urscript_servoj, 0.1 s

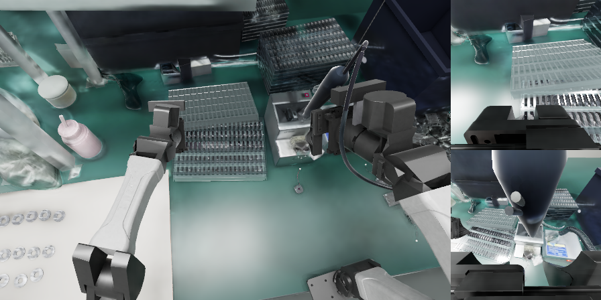R joints -1 71 72 -41 -1 1, 335 -330 246, 77 -6 -64, -9 -100 -2, 74. L joints -26 144 133 -40 -8 -9, 530 6 65, 61 -20 -77, -32 -95 0, 9. Camera 150 -13 788, 39 -14 -91, -35 -94 0
servoj([-0.0145, 1.2379, 1.2644, -0.7205, -0.0185, 0.0107]) # right
rq_move(0) # right
servoj([-0.4480, 2.5193, 2.3253, -0.6945, -0.1325, -0.1588]) # left
rq_move(225) # left

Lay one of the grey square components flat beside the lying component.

servoj([-0.4478, 2.5232, 2.3250, -0.6933, -0.1329, -0.1626]) # left
rq_move(220) # left
